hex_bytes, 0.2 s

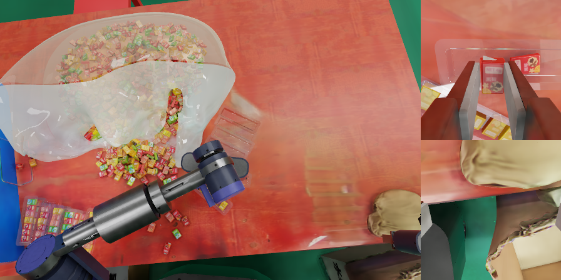R 426 746 -29, 0 100 2, 100 0 -4, 90. L -28 814 146, 3 100 4, 99 -3 -14, 16. Camera 853, -6 95 30, 100 7 0

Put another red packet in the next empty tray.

80080080080080080000D80C81F80980181C803DDE
